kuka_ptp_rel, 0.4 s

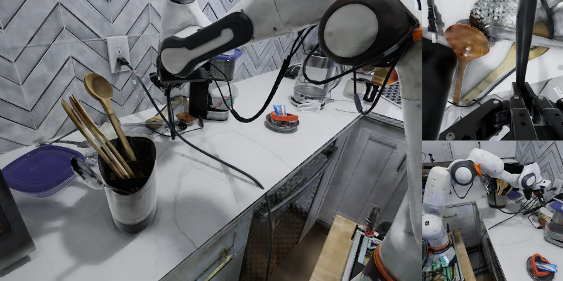R joints -1 25 -6 -90 -12 141 33, 780 -106 140, 41 -23 -88, 51 86 1, 9. Camera 152 508 483, 48 -70 -53, -80 -60 6

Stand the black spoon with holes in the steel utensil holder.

PTP_REL {A1 -4.77, A2 -4.00, A3 5.64, A4 -1.63, A5 9.13, A6 4.72, A7 -20.82}
GRIP(0.0)
